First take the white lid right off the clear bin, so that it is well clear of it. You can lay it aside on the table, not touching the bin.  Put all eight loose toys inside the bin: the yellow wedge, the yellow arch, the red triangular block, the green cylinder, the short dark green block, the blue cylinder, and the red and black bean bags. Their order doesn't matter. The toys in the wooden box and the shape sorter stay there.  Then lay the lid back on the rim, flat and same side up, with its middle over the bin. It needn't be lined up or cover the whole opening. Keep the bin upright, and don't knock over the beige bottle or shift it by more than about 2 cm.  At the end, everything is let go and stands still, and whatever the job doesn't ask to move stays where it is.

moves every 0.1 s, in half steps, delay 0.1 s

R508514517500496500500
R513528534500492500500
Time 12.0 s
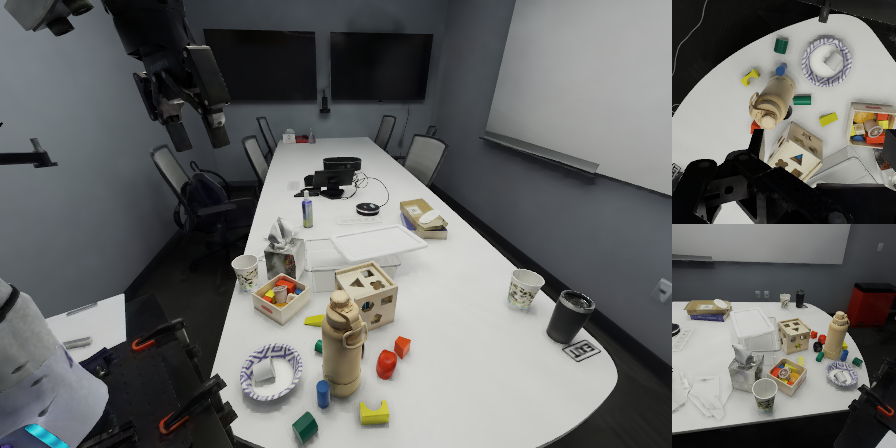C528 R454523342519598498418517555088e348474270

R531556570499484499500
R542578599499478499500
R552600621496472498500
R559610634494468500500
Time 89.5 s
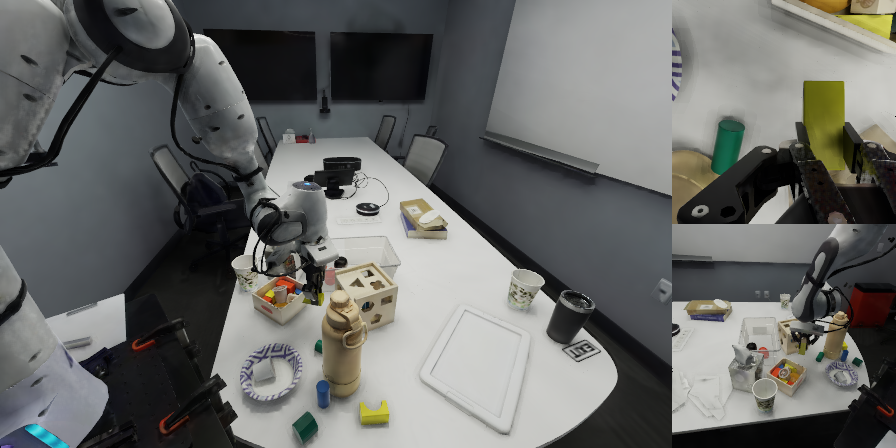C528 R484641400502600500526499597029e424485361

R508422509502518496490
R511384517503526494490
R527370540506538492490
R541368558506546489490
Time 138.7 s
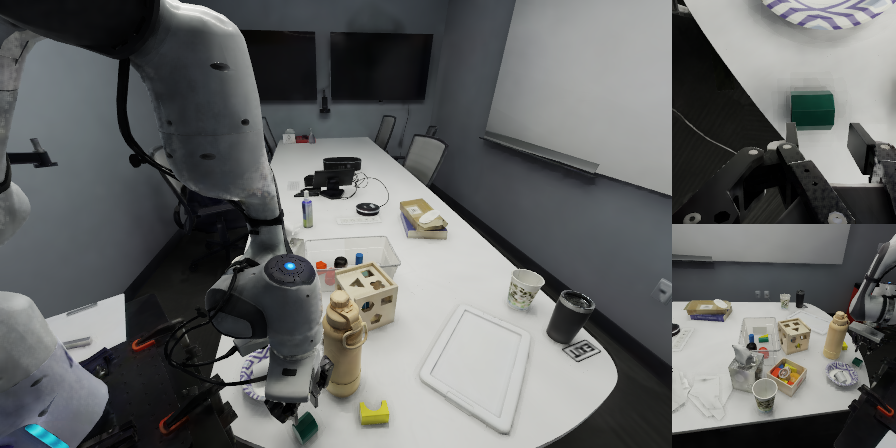C528 R482646327500600500576500565044e444480325

R497560497500490500520
R496582496499488501510
R500588494499488501500
R506586497499488501500
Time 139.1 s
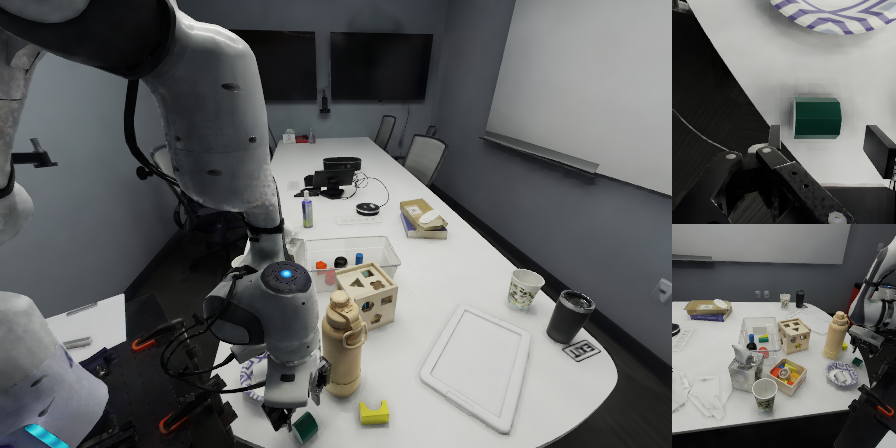C528 R481651326500600500573500569065e448483324

R508572500501490501500
R510558502501492501500
R510542502503494500500
R510528502
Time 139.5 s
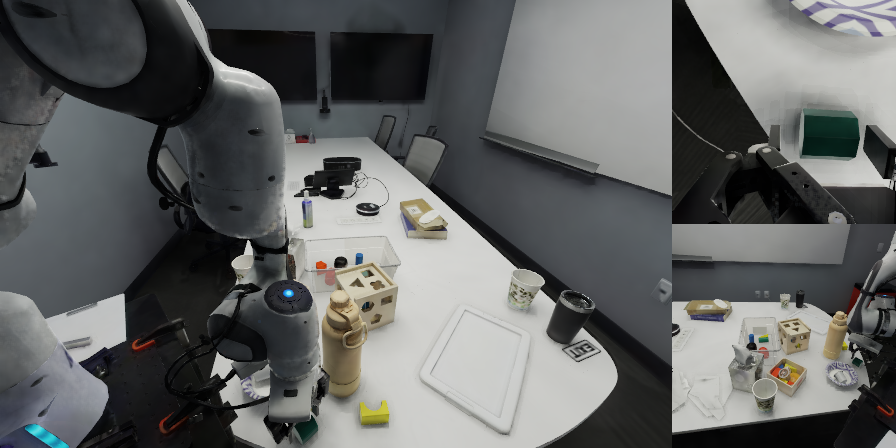C528 R481659326499600500570501571065e454491323

R508520503
R506516503
R506516503
R506516503
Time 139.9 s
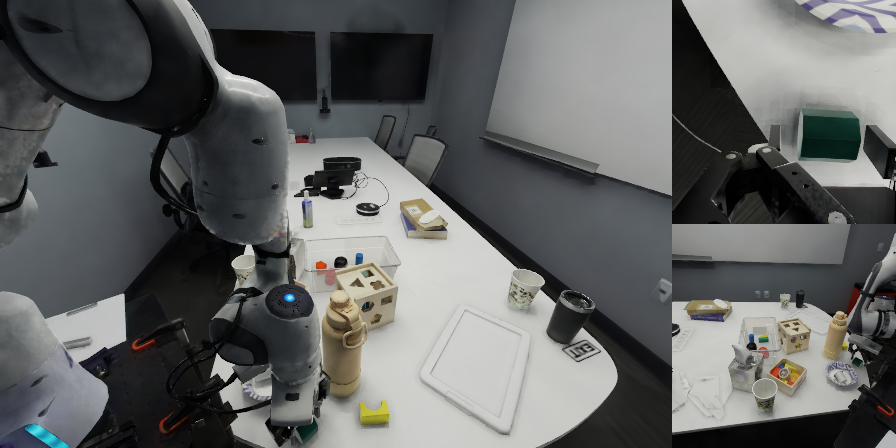C528 R481660326500600500569500572065e455492322

R504514502
R503512500
R500508500
hold
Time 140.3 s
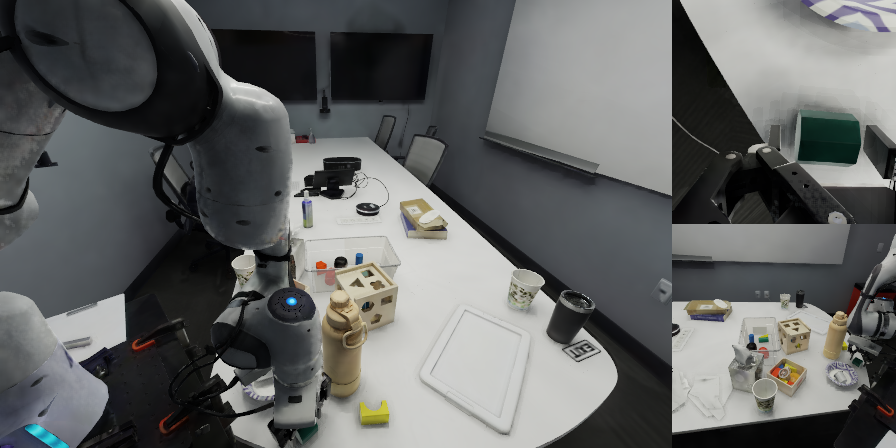C528 R482662326499600501568500573065e456494322

hold
R500496503
R500496503
R500496500
